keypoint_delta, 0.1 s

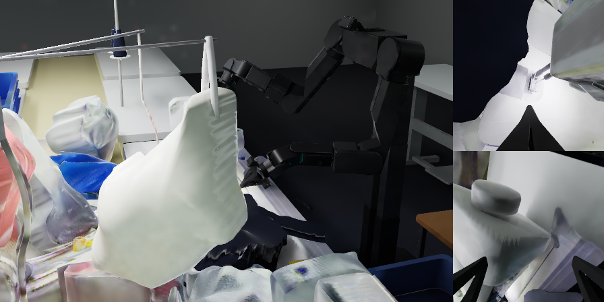R -50 643 2441, -51 82 -26, 63 56 53, 99. L 56 813 1877, -81 58 -5, -38 -46 80, 0. Camera 859, 0 34 94, 100 0 0

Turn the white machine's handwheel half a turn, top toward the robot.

R480486524500506505512503493 L499500503501500502501500502
